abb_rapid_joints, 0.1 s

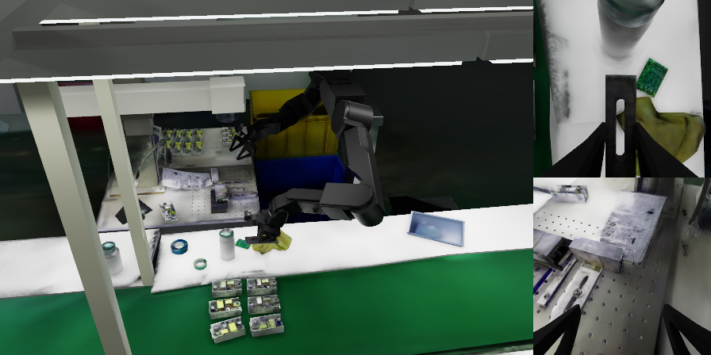R joints -10 43 41 -116 -37 -27 39, 406 -187 102, 76 28 -58, 35 -94 1, 80. L joints 17 -72 -50 114 83 33 -36, 344 356 72, 42 -14 -90, -2 -99 14, 30. Camera 455 1631 1210, -9 -82 -56, -99 10 0
T_ROB_R: MoveAbsJ [-10.2,42.8,41.3,-116.4,-36.7,-26.9,38.5], vmax, fine, tool0;
T_ROB_R: g_MoveTo 79.8;
T_ROB_L: MoveAbsJ [17.3,-71.5,-49.6,114.2,83.1,32.7,-36.1], vmax, fine, tool0;
T_ROB_L: g_MoveTo 29.5;

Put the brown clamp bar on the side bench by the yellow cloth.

T_ROB_R: g_MoveTo 80.4;
T_ROB_L: MoveAbsJ [15.8,-71.7,-50.0,100.7,82.9,21.1,-33.5], vmax, fine, tool0;
T_ROB_L: g_MoveTo 0.0;
